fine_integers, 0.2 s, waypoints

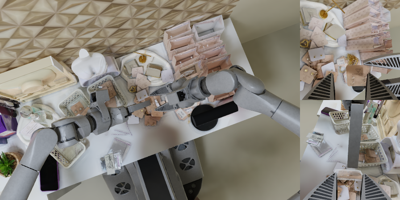R 510 -113 201, 12 65 -75, 99 0 16, 48. L 517 -55 196, 6 -72 -69, -15 -69 71, 64. Camera 388 -42 1386, 11 -4 -99, -35 -94 0
50964,-11311,20135,-18064,-19103,-8311,4825,51728,-5509,19556,23276,-1429,1501,6373

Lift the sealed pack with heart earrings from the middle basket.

51253,-13954,21247,-20738,-17468,-7681,4419,52811,-1161,19237,24326,-3582,1327,6322
